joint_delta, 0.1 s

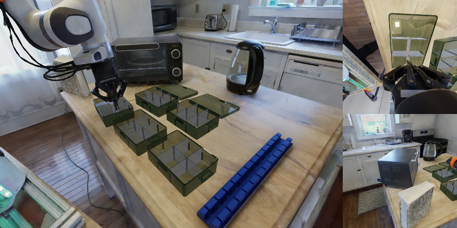R joints -40 -5 32 -157 -13 151 119, 380 -83 60, -4 -17 -98, 91 -41 3, 2. Camera 9 -560 384, 71 45 -54, 52 -85 -4

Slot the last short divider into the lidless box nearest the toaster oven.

R492522501500473516521498
